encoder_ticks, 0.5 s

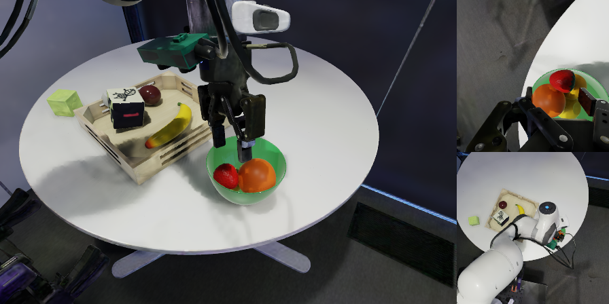R joints 2 29 -26 -114 -8 133 7, 507 -281 147, -25 -24 -94, 34 88 -32, 70. Camera 246 -438 444, 60 38 -70, 54 -84 1
2071,2382,1751,751,1957,3558,2128,70

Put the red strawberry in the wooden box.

2067,2374,1758,726,1964,3590,2125,70
